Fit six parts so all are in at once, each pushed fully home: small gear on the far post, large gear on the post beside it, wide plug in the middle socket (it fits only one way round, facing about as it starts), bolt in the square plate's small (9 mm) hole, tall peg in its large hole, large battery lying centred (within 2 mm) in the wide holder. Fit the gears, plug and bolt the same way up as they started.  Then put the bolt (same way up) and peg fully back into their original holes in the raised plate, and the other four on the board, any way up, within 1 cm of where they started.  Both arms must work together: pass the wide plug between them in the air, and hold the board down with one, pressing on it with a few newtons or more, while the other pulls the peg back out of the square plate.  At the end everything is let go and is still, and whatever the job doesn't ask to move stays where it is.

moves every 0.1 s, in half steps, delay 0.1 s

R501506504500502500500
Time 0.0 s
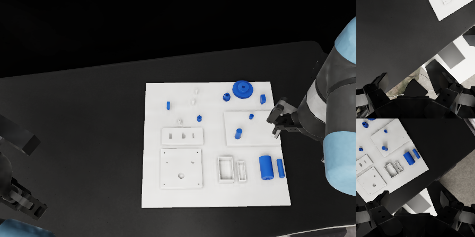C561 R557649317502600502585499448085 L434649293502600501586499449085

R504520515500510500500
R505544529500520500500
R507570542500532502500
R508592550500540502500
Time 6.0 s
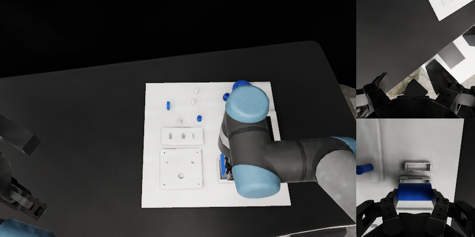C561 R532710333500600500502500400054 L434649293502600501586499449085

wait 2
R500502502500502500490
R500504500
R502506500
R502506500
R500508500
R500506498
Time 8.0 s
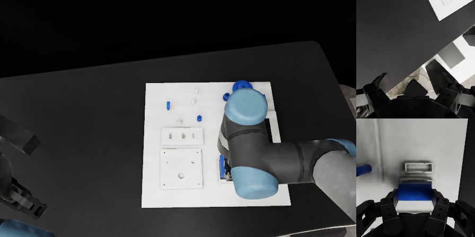C561 R533714333500600500501500400054 L434649293502600501586499449085

R500508498
R500500500
R500500500
hold
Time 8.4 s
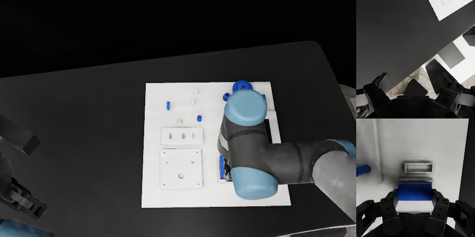C561 R533714333500600500501500400054 L434649293502600501586499449085

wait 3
R500500500
R500498500
R500496500
R500496498
R501496496
R500500498
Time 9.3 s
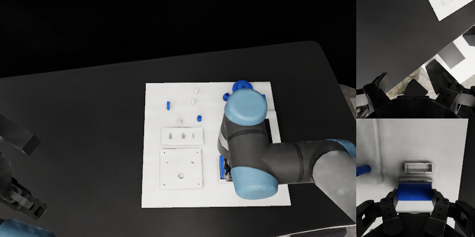C561 R533714333500600500501500400054 L434649293502600501586499449085

R500502498
R500506498
R500506498
R500506498
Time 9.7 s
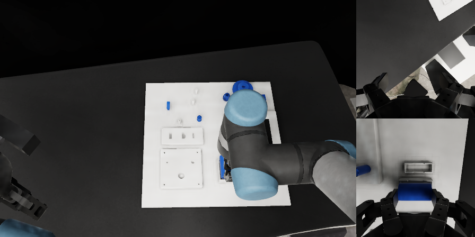C561 R533714333500600500501500400054 L434649293502600501586499449085

R500504498
R500504498
R500506498
R500506498
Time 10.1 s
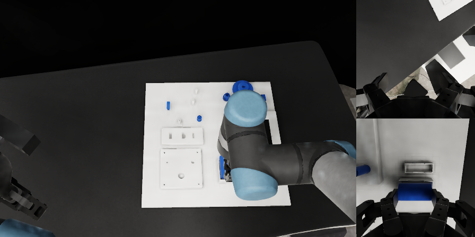C561 R533715333500600500501500400054 L434649293502600501586499449085

R500506498
R500506498
R500506498
R500506498
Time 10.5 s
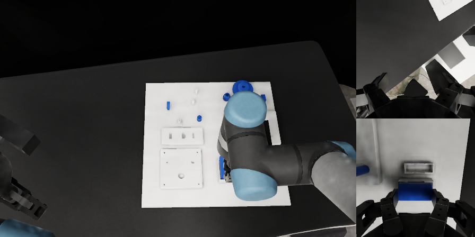C561 R533716333500600500501500400054 L434649293502600501586499449085

R500506498
R500506498
R500506498
R500504498
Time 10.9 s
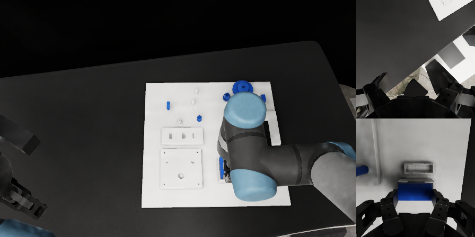C561 R533716333500600500501500400054 L434649293502600501586499449085

R500504498
R500504498
R500504498
R500504498
hold
